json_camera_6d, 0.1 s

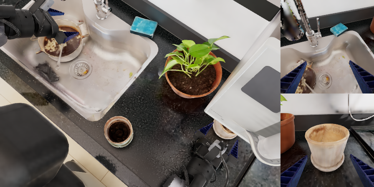R 309 145 927, 61 -66 43, 78 59 -21, 103. L -262 -259 924, 66 -25 71, 59 76 -28, 103. Camera 971, 0 -33 -94
{"right": {"position": [0.309, 0.145, 0.927], "rotation": [0.113, -0.468, -0.877, 0.781, 0.587, -0.212], "gripper": 0.103}, "left": {"position": [-0.262, -0.259, 0.924], "rotation": [0.470, -0.599, -0.649, 0.587, 0.761, -0.277], "gripper": 0.103}}

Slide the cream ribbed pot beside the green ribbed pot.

{"right": {"position": [0.320, 0.128, 0.936], "rotation": [0.116, -0.469, -0.876, 0.782, 0.586, -0.210], "gripper": 0.103}, "left": {"position": [-0.262, -0.259, 0.924], "rotation": [0.470, -0.599, -0.649, 0.587, 0.761, -0.277], "gripper": 0.103}}
